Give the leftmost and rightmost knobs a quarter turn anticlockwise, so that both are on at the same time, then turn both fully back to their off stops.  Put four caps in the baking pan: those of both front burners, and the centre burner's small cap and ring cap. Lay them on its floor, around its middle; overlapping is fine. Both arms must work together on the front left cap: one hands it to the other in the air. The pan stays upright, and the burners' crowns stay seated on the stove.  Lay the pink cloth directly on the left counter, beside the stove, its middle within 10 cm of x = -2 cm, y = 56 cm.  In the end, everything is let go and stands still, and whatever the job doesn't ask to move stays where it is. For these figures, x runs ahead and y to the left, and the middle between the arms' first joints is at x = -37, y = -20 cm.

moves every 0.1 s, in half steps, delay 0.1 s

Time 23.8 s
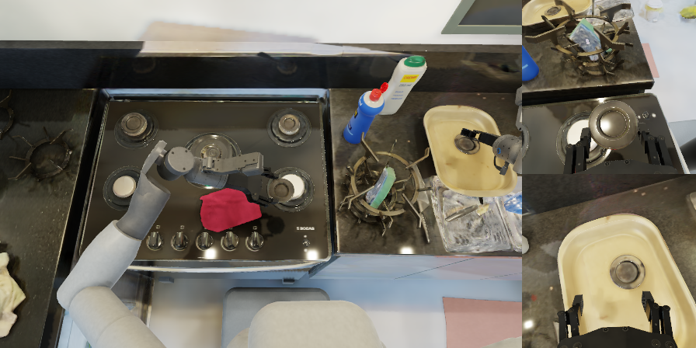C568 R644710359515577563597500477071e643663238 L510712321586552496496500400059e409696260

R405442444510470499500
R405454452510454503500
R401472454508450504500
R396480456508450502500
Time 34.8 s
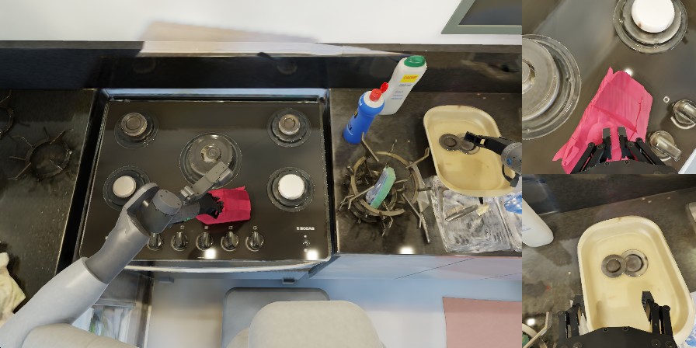C568 R640700353513574566598500481071e644668232 L471733322539585535569498428010e393680242

L499382510
L497408510
L495428510
L498462506
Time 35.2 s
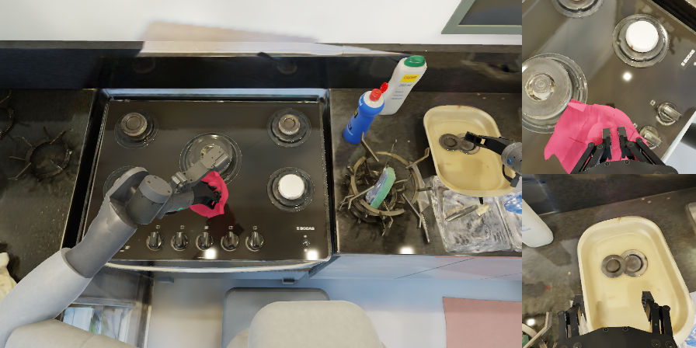C568 R641700353513574566598500481071e644668232 L471715322539585536569499427010e392670244

L498482506
hold
hold
hold
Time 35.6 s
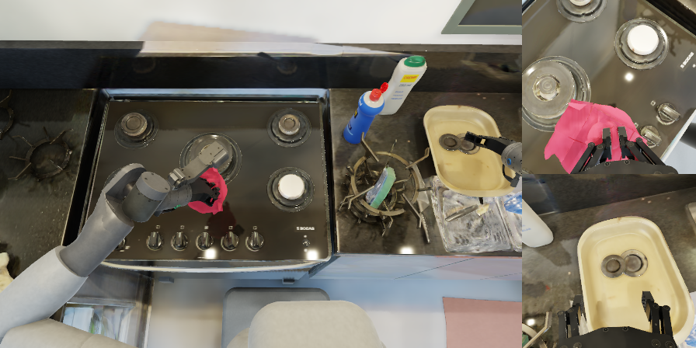C568 R641700353513574566598500481071e644668232 L471714323538585537569500428010e392667244

hold
hold
hold
hold
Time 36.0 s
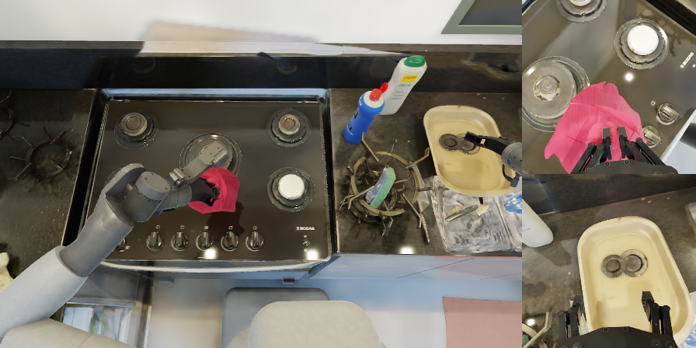C568 R641700353513574566598500481071e644668232 L471713323538585537569500428010e392667244

hold
hold
hold
hold
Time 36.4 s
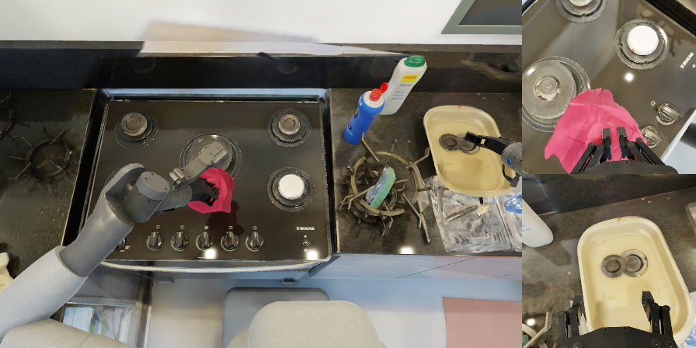C568 R641700353513574566598500481071e644668232 L471713323539585537569500428010e392667244

hold
hold
hold
hold
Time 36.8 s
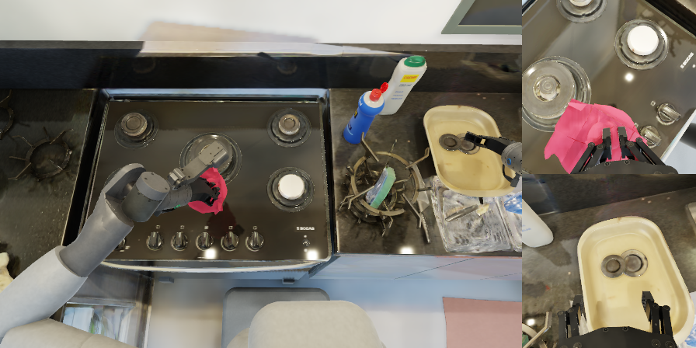C568 R641700353513574566598500481071e644668232 L471713323539585537569500428010e392667244

hold
hold
hold
hold
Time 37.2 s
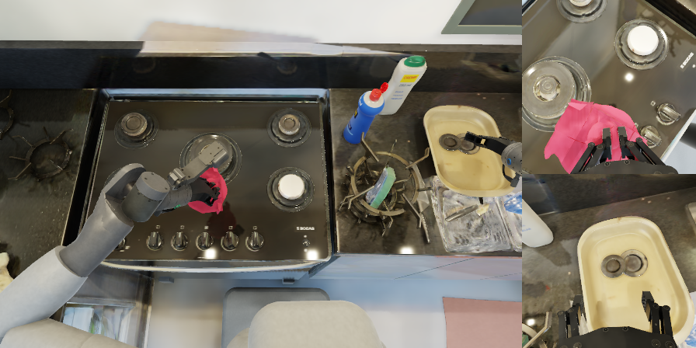C568 R641700353513574566598500481071e644668232 L471713323539585537569500428010e392667244

hold
hold
hold
hold
